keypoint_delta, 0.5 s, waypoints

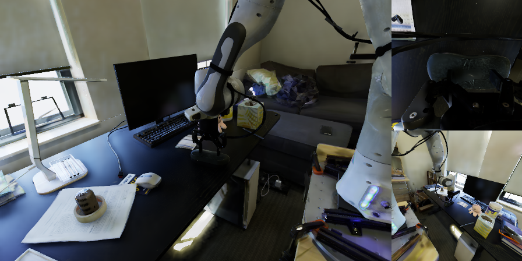R 34 448 708, 1 100 0, 91 -1 -41, 75. Camera 499, -2 44 90, 100 5 0

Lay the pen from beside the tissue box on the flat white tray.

R547431539531498507456500486
